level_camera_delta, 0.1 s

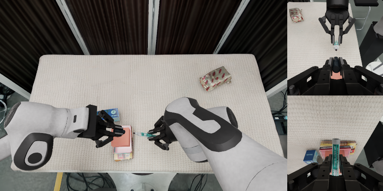R 35 748 141, -65 76 0, -1 -1 -100, 15. L -94 673 142, 74 68 2, 3 -1 -100, 13. Camera 872, 0 92 39, 100 0 0

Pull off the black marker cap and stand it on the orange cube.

R500501496500499498485 L502487497499504506487
